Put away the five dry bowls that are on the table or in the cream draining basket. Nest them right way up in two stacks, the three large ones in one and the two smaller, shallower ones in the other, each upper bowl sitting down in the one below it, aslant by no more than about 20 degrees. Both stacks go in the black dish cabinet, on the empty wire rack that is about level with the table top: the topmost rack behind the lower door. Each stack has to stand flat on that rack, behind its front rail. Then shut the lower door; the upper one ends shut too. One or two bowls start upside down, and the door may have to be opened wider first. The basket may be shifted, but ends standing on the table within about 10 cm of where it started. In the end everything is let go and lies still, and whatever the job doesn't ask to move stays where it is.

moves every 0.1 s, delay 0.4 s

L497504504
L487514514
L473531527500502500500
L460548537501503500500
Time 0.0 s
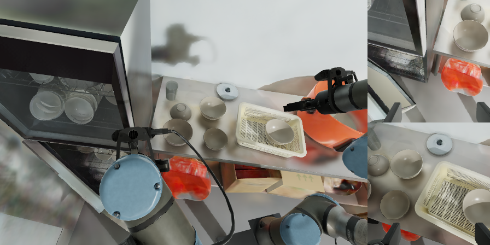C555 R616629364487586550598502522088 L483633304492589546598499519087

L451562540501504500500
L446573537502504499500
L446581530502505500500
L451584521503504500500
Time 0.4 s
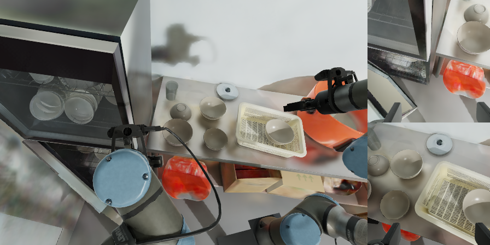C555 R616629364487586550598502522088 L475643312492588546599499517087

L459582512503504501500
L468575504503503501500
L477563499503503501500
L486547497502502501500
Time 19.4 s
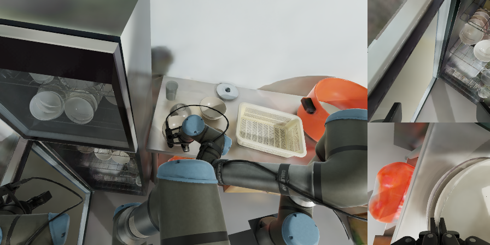C555 R519715369493595530477469592015 L383695289470585544583500555087

R500495498
R501489496
R501484495
R500483495
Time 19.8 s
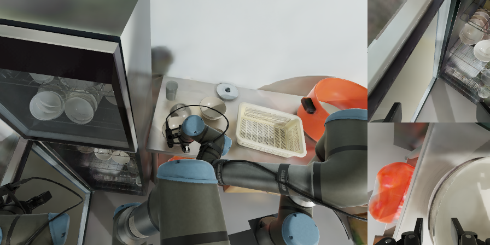C555 R519715368493595530476469592037 L383695289470585544583500555087

R500483496
R500483495
R500489497
R500495498
R500499500
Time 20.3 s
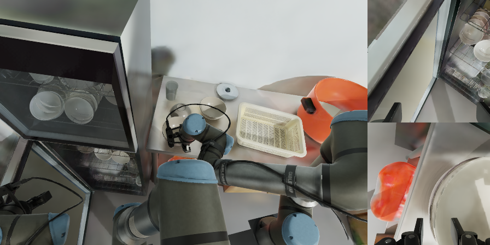C555 R520710367493595530476469592037 L383695289470585544583500555087

hold
hold
hold
hold
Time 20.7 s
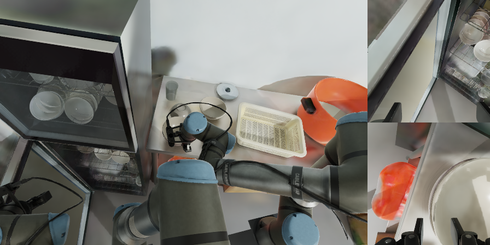C555 R520707366493595530477469592037 L383695289470585544583500555087

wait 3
R505500507
R520501526500501500500
R543503551499502500500
R565505570499504500500
R582505578499504500500
R591505575500504500500
R591505566500504500500
R579505550501504500500
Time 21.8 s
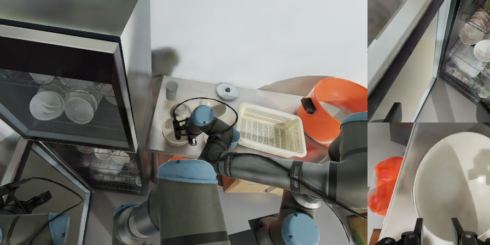C555 R533708381493595530479470593037 L383695289470585544583500555087

R553503531
R524502513
R506502503
hold
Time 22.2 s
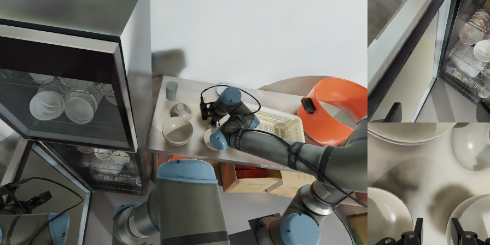C555 R565709406495595530484469594037 L383695289470585544583500555087

hold
hold
hold
hold
